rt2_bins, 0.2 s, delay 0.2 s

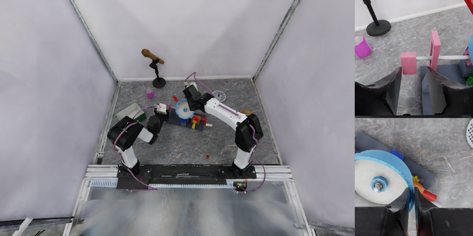R 372 -57 168, 65 8 -75, 25 -96 12, 8. L 389 128 117, 96 -26 -5, -26 -96 -9, 39. Camera -173 0 971, 50 5 -87, 1 -100 -5

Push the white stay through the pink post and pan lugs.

0 128 128 128 128 128 128 161 125 130 128 127 128 128 134
